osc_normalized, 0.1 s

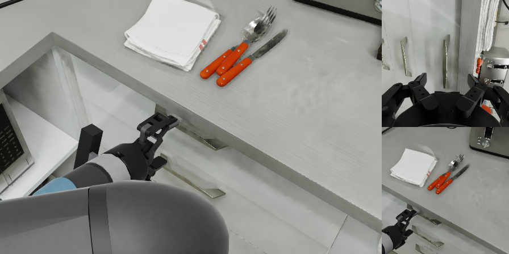R 706 -30 -43, 61 -66 -44, 29 -33 90, 85. Camera 154 32 750, 58 -11 -80, -19 -98 0

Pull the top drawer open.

[0.000, -0.002, -0.002, 0.000, 0.000, 0.000, -1.00]
